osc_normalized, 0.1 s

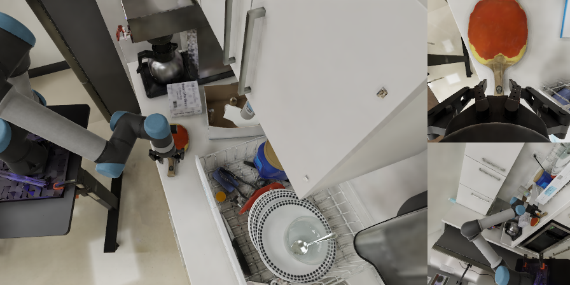R 586 -59 47, 0 0 -100, 100 -3 0, 54. Camera 730 -513 1076, 4 45 -89, 100 -7 0

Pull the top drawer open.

[-0.023, -0.007, 0.020, 0.002, 0.002, -0.082, -0.16]
